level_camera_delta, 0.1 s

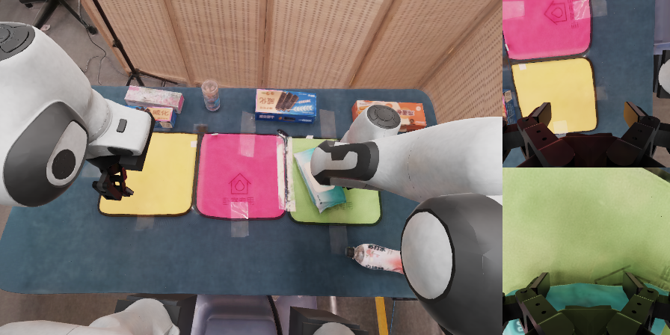R 281 811 308, 0 100 0, 32 0 -95, 85. L -233 522 199, 1 100 -1, -10 -1 -99, 85. Camera 833, 1 93 37, 100 -1 0

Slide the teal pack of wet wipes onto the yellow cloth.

R501498500500500500500
